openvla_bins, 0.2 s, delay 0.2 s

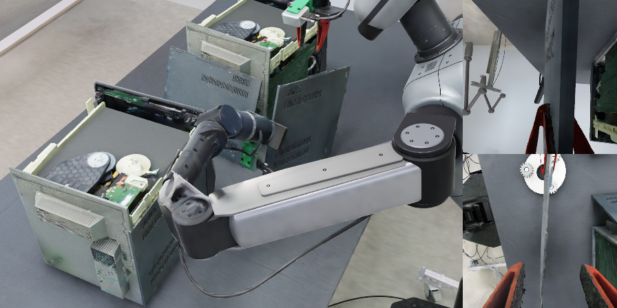R 171 -241 1168, -6 86 50, -74 -37 55, 41. L 113 -49 1222, 58 5 81, -74 -38 56, 4. Camera 1015, 0 -73 -68

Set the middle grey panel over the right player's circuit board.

133 125 135 127 126 127 115 129 129 130 130 129 127 0
